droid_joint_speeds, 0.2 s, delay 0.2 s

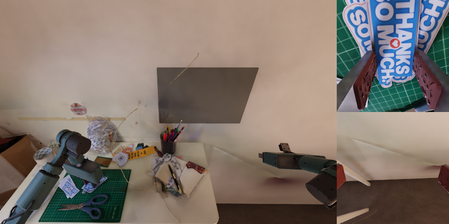R joints 124 -71 61 112 6 -89 -144, 573 -421 151, 72 -3 -70, -5 -100 -1, 86. L joints -117 -93 115 -97 -7 117 -8, 531 338 23, 0 0 -100, -33 -95 0, 31. Base. Camera 157 1 678, 81 0 -59, 0 -100 0

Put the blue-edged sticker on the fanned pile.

[0.00, 0.00, 0.00, 0.00, 0.00, 0.00, 0.00, 0.00, -0.01, 0.00, 0.00, 0.04, 0.00, 0.00, 0.00, 0.46, 0.000, 0.000, 0.00]
